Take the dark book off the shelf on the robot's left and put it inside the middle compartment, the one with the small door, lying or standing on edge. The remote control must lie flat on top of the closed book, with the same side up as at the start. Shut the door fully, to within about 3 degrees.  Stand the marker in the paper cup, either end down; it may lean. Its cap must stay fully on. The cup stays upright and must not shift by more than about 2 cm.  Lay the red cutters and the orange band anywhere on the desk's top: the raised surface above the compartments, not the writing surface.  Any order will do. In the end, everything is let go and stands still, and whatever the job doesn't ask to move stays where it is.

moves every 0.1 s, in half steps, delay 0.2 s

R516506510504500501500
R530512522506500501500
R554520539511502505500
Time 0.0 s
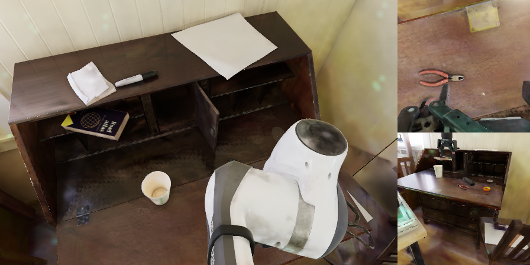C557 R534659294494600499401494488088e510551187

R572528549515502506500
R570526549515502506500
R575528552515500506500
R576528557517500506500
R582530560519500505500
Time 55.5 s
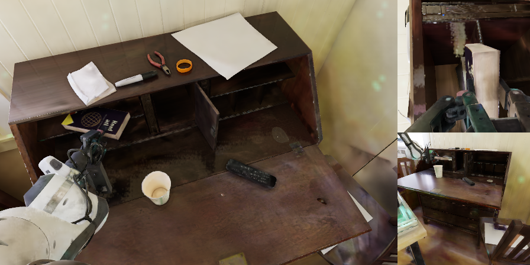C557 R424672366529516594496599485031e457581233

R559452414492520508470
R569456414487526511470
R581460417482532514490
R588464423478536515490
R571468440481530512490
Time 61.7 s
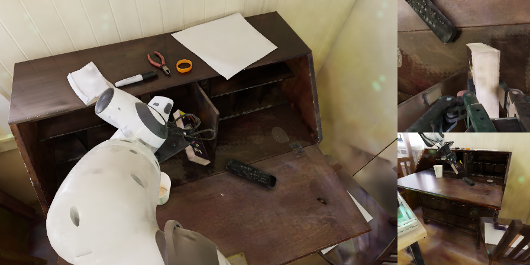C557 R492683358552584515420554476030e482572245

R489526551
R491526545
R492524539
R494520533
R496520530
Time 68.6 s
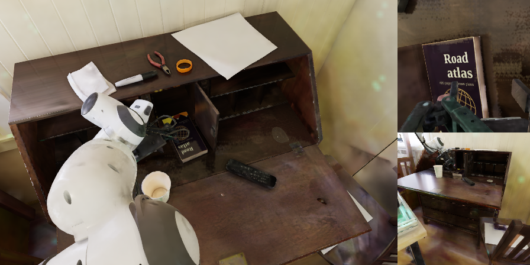C557 R474700368550585515419552474069e473588256

R500498506
R499500506
R499500506
R499500506
R497500505
R497500503
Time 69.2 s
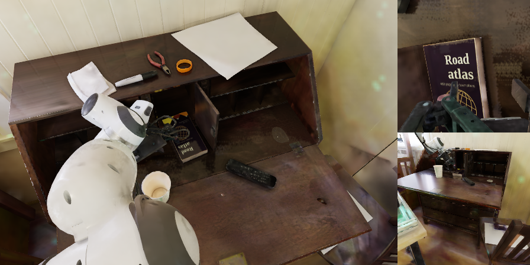C557 R474700368551585515419553474069e473588256

hold
hold
hold
hold
R512496493497494503500
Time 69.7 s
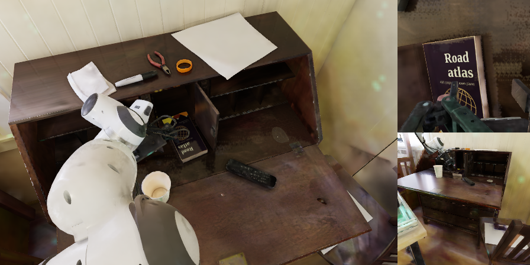C557 R474700368550585516419553474069e474587256

R526490486494490507500
R549480471488480514500
R570470460485472519500
R559472461485476517500
R562470452485474519500
R557470446484470521500
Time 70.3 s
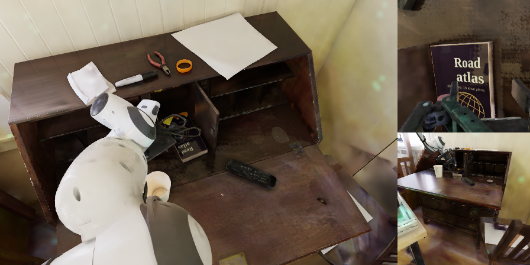C557 R480698367546587517419549467069e477583254

R556472444484468523500
R564470442486466523500
R571468442485466525500
R573466440487466526500
R549474453491474520500
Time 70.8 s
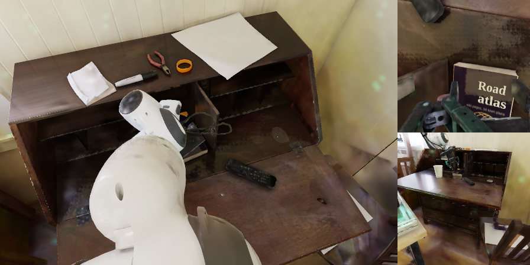C557 R493693360535592517422539451069e489572248

R550474459493474519500
R553474462495470519500
R565474465495468521500
R557476471496474517500
R566474476498474518507
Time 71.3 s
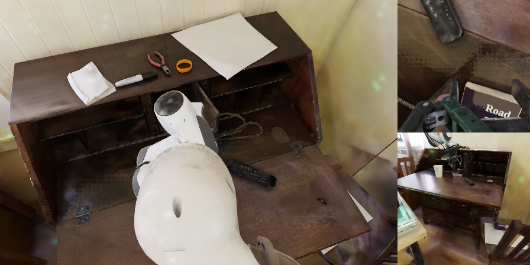C557 R507688352521596518429528435069e500564241

R567474480500472516507
R575472482499468518500
R561476487500474515500
R565478488503474513500
R567480488505472514500
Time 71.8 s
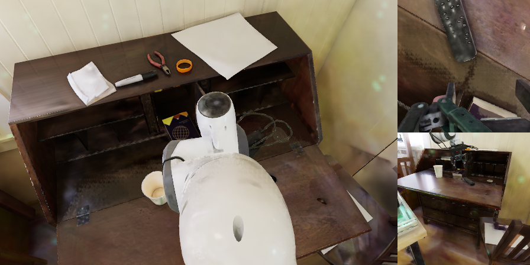C557 R520685348512598518436521426076e507560236

R567482488505470514500
R580486487507468514500
R583488488507468514500
R564492493507474512500
R559502494508476510500
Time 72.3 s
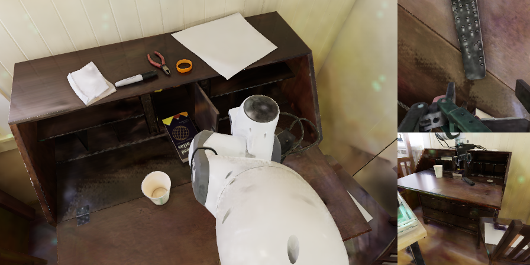C557 R534682345502598520447518417076e512559233

R553512495508474510500
R548526498508474510500
R549536502508478510500
R535532509506484508500
R525538515505488505500
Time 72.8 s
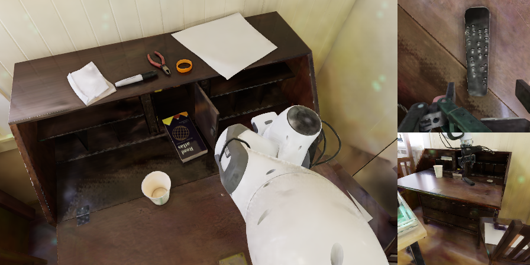C557 R546684340494597523459518411076e516559232

R517538521505490505500
R510532525505490505500
R510532527505492503500
R511528530505494503500
R511526532505496503500
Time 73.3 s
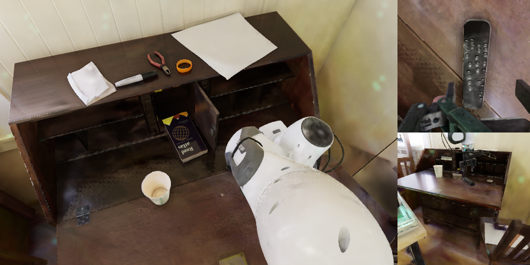C557 R549690339491597522463518409076e518561235

R511522532505496503500
R511522532505496503500
R509522531505496503500
R508522533505498503500
R507520531505498503500
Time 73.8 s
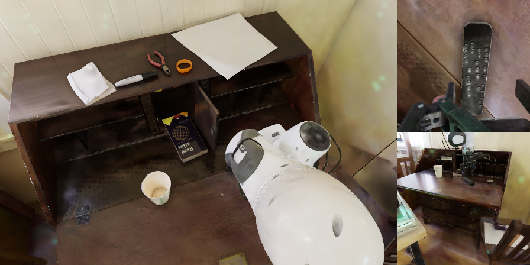C557 R549694339491597522464518408076e519562238

R507514531505498503500
R509510529505498503500
R509506529505498503500
R509504529505496503500
R507504529505496503500
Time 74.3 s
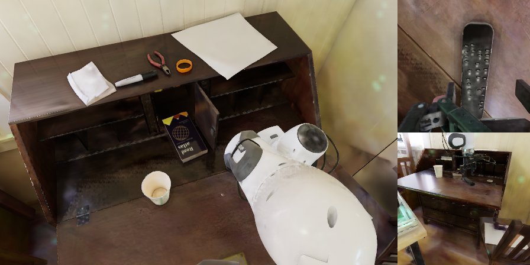C557 R549696339491597522464518408076e519563239

R507504529505498503500
R508504525505498503500
R506506516
R504504509
hold
hold
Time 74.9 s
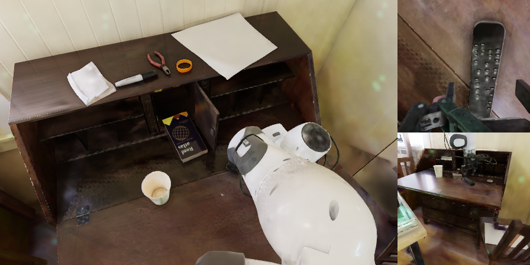C557 R550697343489596525464520409076e520564241

R497496497
R497496495
R499496496
R499496496
R499496496
R499496496
R499496496
R499496496
R498512491500506500500
R499528489500512502500
R497544489498514501500
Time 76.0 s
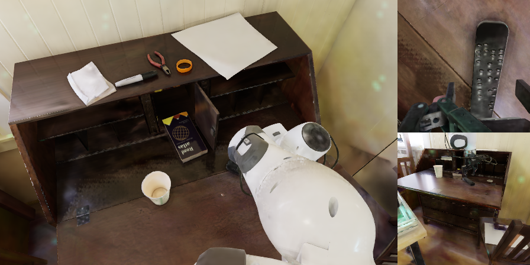C557 R551697344489596525464520409076e521565242

R496552493498512500500
R496548499498508500500
R497544503498506500500
R498540508
R500534508
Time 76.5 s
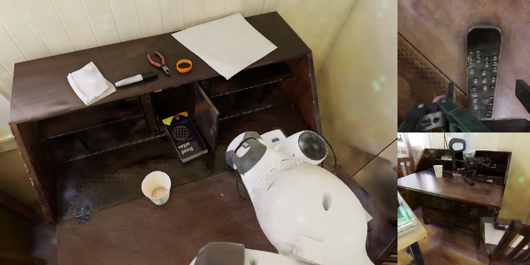C557 R550702342490596526460520410076e521566243

R499530510
R501528511
R501530513
R503530513
R503528513
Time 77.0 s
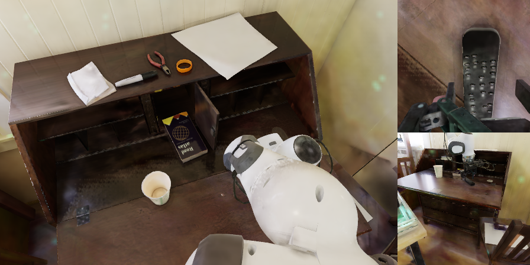C557 R550707341490596525459519411076e521568246

R502522515
R504518516
R504514516
R505512514
R503512513
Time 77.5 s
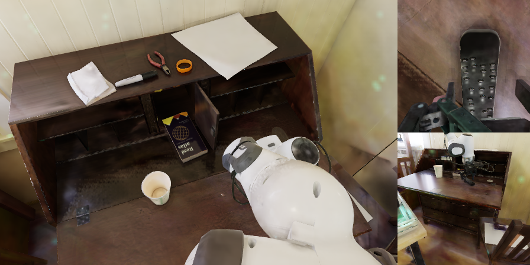C557 R549709341491596525459519411076e522569247

R503512511
R502510507
R501506504
hold
hold
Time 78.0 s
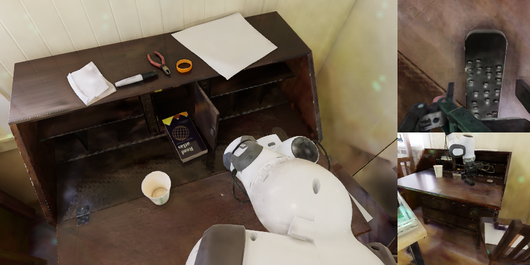C557 R550710343490596525459519411076e522570249

R499496498
R499496498
R499498498
R499498498
R499498498
R499498496
R499498496
R499498496
R499498496500500500460
R499498496500500500460
R499498496500500500460
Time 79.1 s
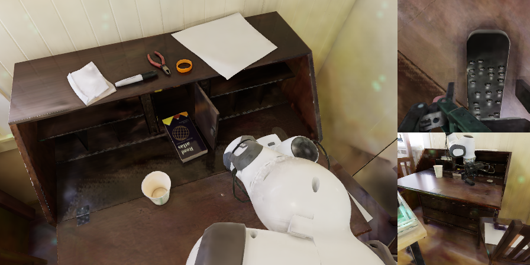C557 R550710343490596525459519411073e522571249

R499498496500500500460
R499498496500500500460
R499498498500500500460
R499498496500500500460
R499498498500500500460
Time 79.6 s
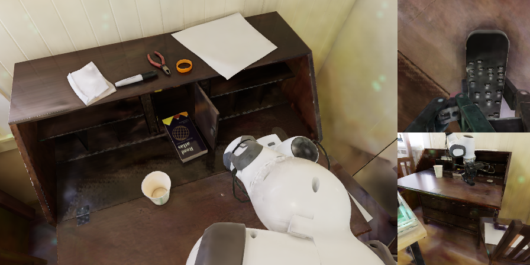C557 R550710343490596525459519411045e522571249

hold
hold
hold
hold
R502478500
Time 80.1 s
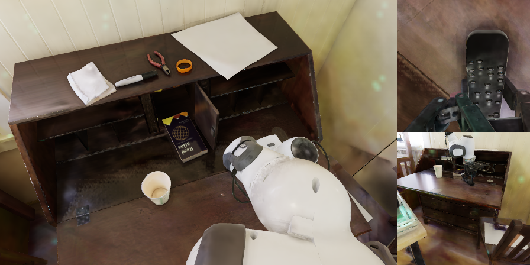C557 R550710343490596525459519411045e522570248

R502458499
R484426496500504500490
R467402492498506501490
R439406487493512502490
R420418484491516504490
R408436481491518504490
R429460480491516502490
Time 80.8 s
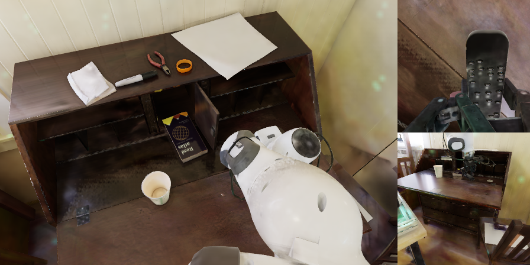C557 R546698344491596528457522412045e519565242

R430472484491518502490
R431480489489520501490
R420480496489522501490
R435484498491518502490
R431484505493522502490
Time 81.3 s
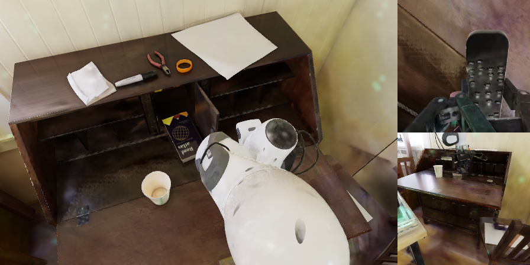C557 R530690343491596527449519416045e514560235

R431486511494524500490
R425486520494528500490
R437488519494524500490
R438488532496526501490
R441488545496528499490
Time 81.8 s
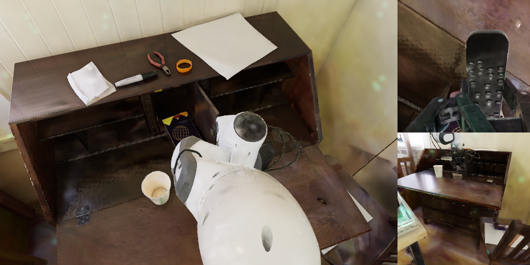C557 R513688345492596526438516423045e509559234

R436488556496532499490
R449496553497526497490
R449504561497528497490
R451510570495532497490
R452510576495534497490
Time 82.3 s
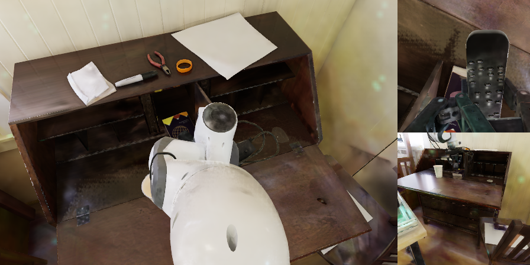C557 R502684350493596528429515432045e506560235

R451516587495534495490
R453520595495536495490
R469522581496530493490
R477530583496528493490
R481536584496526491490
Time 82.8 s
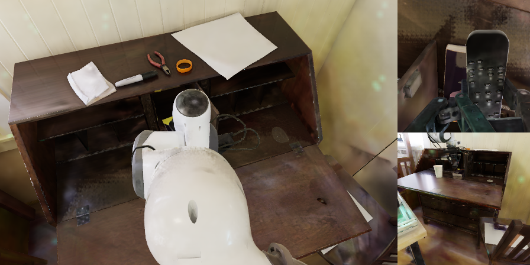C557 R490684362497596529416513447045e500565242

R485546583494526490490
R486552579495522488490
R492544562497516489490
R497546553497514489490
R499544543496512491490
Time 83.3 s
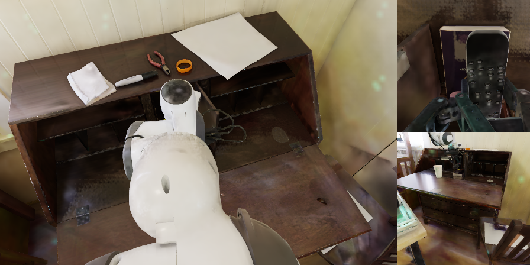C557 R486689372500596529411513456045e496571250

R503538536496510491490
R502536532496508491490
R503536528496506491490
R504534524496506491490
R505530522496506491490
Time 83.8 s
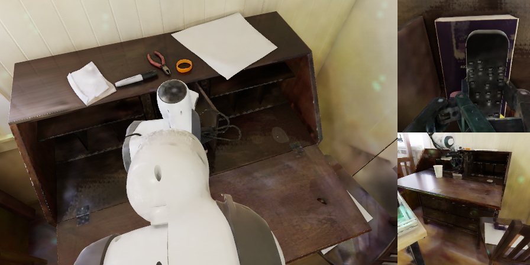C557 R484695376501596528410513459045e494577255

R505530522498506491490
R503530519498506491490
R503530519498506491490
R503528519498506491490
R503524519498504491490
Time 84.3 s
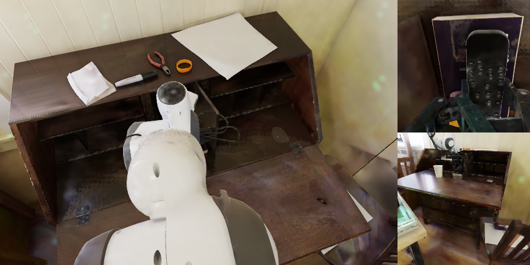C557 R484698377502596528410514459045e493579257

R503518519500504492490
R504514517500504492490
R504512516500504494490
R504512516500504494490
R504514516500504494490
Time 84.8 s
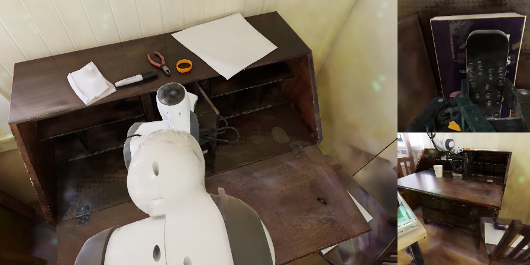C557 R484699378502596527410514459045e492580258

R505512514500504494490
R504510509498504493490
R501506504
hold
hold
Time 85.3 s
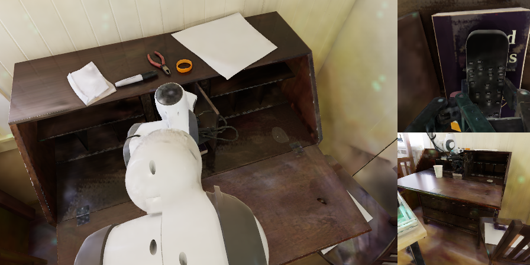C557 R485701380505596528409516461045e491582260

R503500497
R503500495
R503500495
R501500494
R501500494
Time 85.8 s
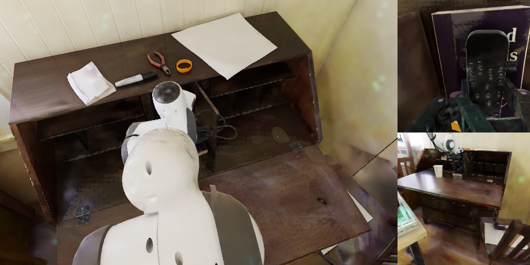C557 R485701380506596527409517462045e491583260

R501500494
R501500494
R501500494
R501500494500498500515
R501500496500498500515
R501500496500500500515
R501500496500500502508
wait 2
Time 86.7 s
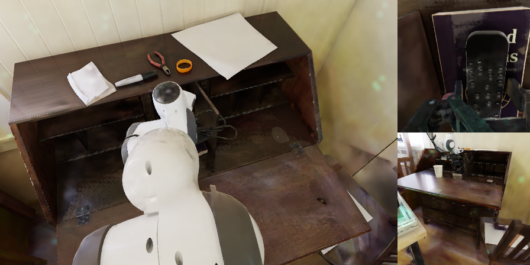C557 R485701380507596527409517461060e491583260

R499496498
R496496499
R496496499
R496496499
R496498499
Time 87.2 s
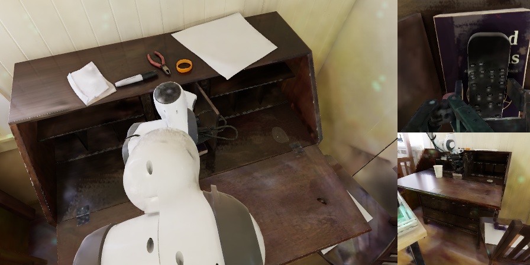C557 R485701380507596527409517462059e491583260

R495480495
R496462493
R503432474501500504500
R509412455502502507500
R522428429505506514477
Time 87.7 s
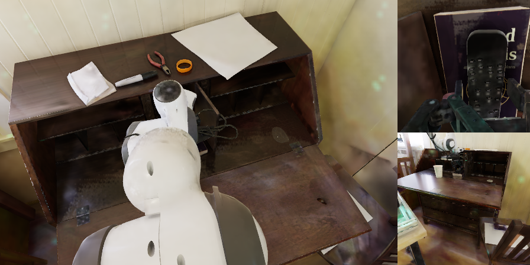C557 R485698380506596527409516462059e492581258

R533450409504508517477
R537476404505510520480
R538502407510510519461
R537522410512510519470
R528524431511508515471
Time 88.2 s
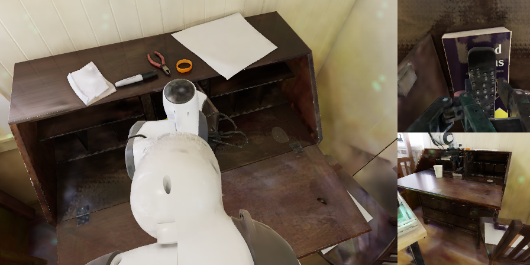C557 R490688367499596529406508468035e497569248

R525534440509508513473
R525538451510510511482
R522546462510510509491
R520552472509510506500
R516538487507506504500
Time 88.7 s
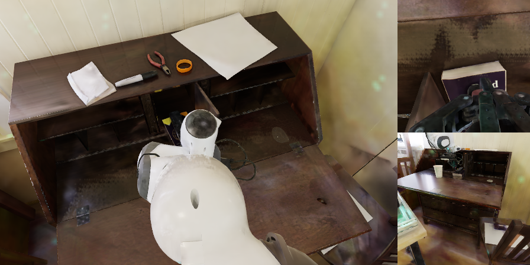C557 R494695354492594532404501474000e502565243

R511538505508504502500
R510540519508504502500
R510538525506504500500
R509540529506502500500
R508536533506502500500
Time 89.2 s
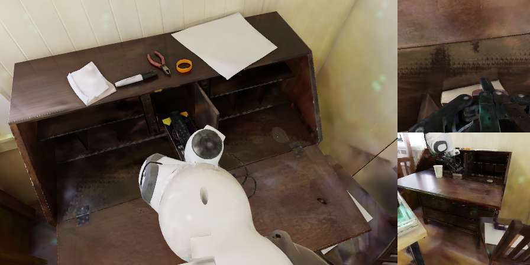C557 R495701350490594533403499476000e504565244

R505532536506502500500
R507528537506502500500
R507526539
R506528541
R506528541
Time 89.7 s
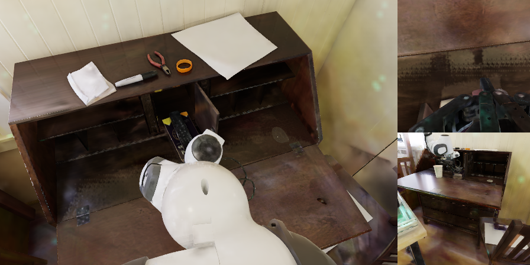C557 R494706350490594534403499476000e504568247

R509528539
R509522537
R510518535
R508514533
R509512531
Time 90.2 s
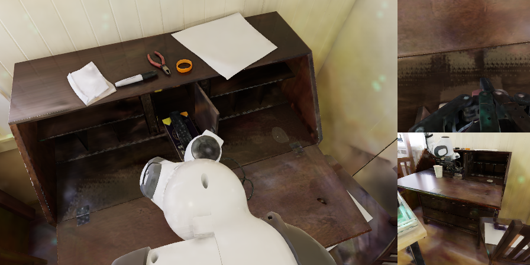C557 R494708351490594534403499476000e504570250

R509512531
R509512531
R508512527
R506510518
R503506511
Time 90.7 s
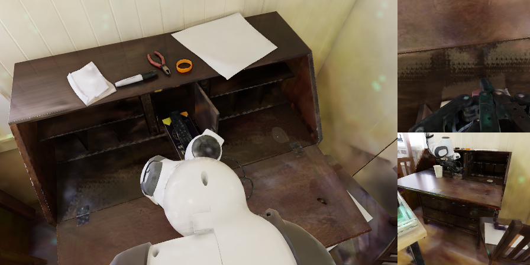C557 R495709354491593535403499477000e504571251

R501502504
hold
R499494498
R499494496
R499496496
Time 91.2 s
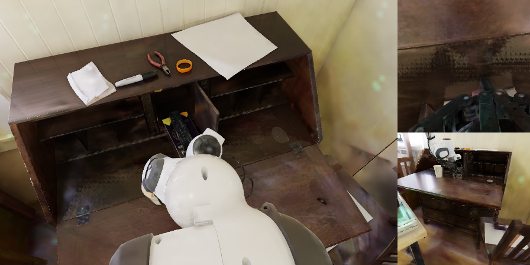C557 R495710356491593536403500477000e504573253

R500496494
R500496494
R500496494
R500496494
R500496494
R495500511
R489504526
R483504543502500500500
R475506558504500501500
R471512565506500501500
R470518571
R469520575506502501500
R468518578508502502500
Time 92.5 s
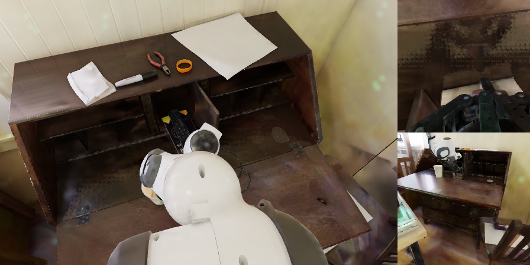C557 R493708361490591539403500476000e503574254

R469518581510502502500
R469516581512504503500
R469516583514504503500
R467516582514504503500
R467516582516504504500
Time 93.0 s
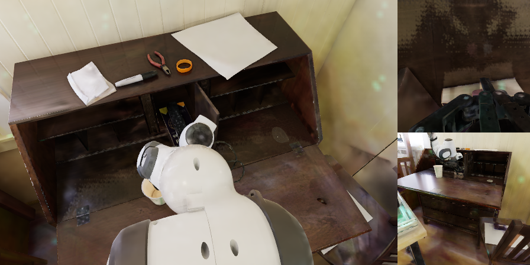C557 R488708372488589544403500475000e502579259

R467516582515504506500
R469514583515504506500
R469512581515504506500
R473508582515504506500
R473506582515504506500
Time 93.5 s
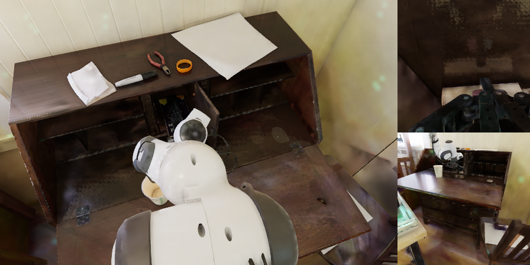C557 R483707382487585551403500475000e501585263

R474508578513504505500
R477510573512502503500
R481514557508502502500
R483514551508502502500
R482514545506502501500
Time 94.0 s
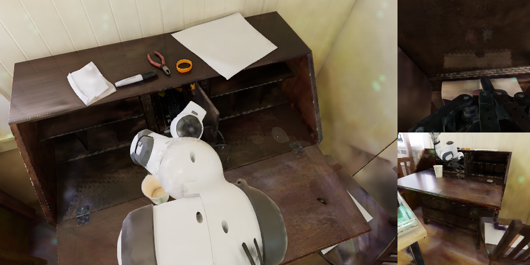C557 R479706393485581557403500475000e500591267

R481514541
R482516537
R483516535504502501500
R483518533
R483518533
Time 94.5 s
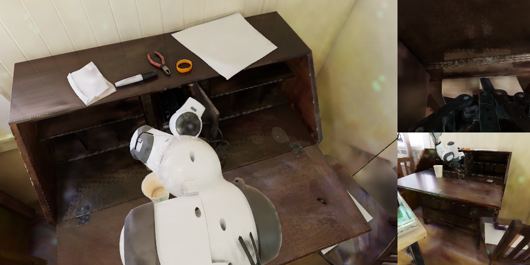C557 R478705398484579559403499475000e500594269

R484518529
R486518523
R489520518
R492520515
R493520513
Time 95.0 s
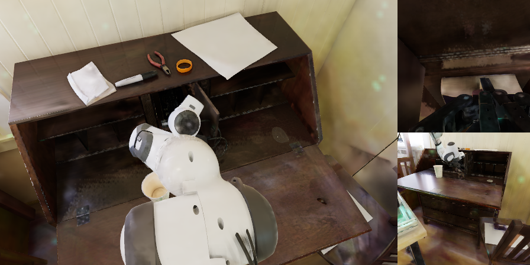C557 R476704401484578561403499475000e499596270

R493520513
R493520511
R494516507
R499510504
hold
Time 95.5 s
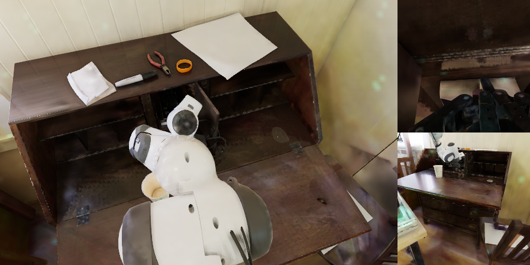C557 R476706402485578560403500476000e498598271

hold
R502496499
R503496497
R503496497
R503496497
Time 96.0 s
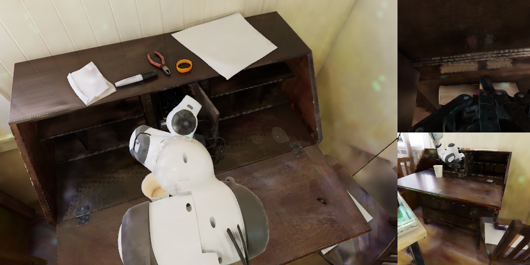C557 R475707403485579560403500476000e498598271

R503496497
R501496496
R501496496
R501496496
R504480484
R507466473
R511436455
R512414437
R510384428
R507362423499498498500
R509350426496496499500
R512348427492496498500
